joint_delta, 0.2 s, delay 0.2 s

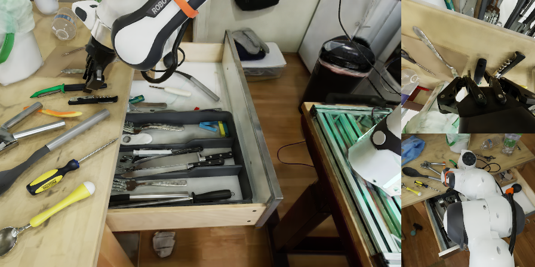R joints -21 45 9 -94 4 170 -39, 795 -169 236, 54 -2 -84, -26 95 -19, 40. Camera 501 367 666, -4 -65 -76, -100 -1 6

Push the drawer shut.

R494461504473502483500496
